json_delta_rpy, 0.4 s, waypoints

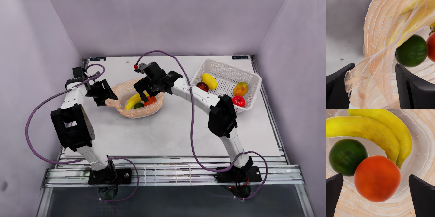R 379 123 154, 43 51 -74, 72 -69 -6, 82. L 364 313 122, 42 -43 -80, 20 -82 54, 51. Camera -180 34 949, 51 1 -86, -1 -100 -2

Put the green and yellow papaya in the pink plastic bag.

{"right": {"position": {"x": 39.0, "y": -90.4, "z": 30.0}, "rotation": {"roll": -3.3, "pitch": -4.4, "yaw": -17.5}}, "left": {"position": {"x": 2.2, "y": 16.0, "z": -4.0}, "rotation": {"roll": 2.2, "pitch": 0.3, "yaw": 2.4}, "grip": 0.14}}
